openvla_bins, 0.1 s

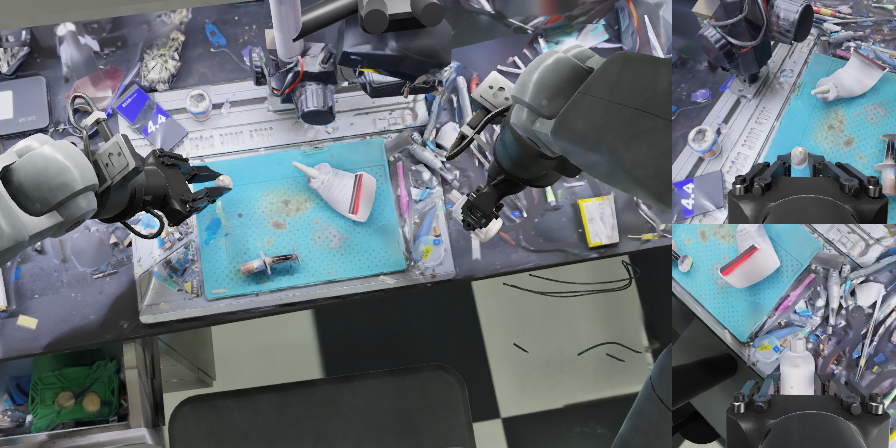R 173 -10 1170, -14 36 92, 63 -69 36, 37. L -145 -51 1201, 53 -8 85, 50 83 -24, 21. Camera 1209, 0 -25 -97

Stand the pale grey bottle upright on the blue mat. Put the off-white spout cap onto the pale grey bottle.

124 129 126 130 125 127 0 127 128 125 128 129 127 0
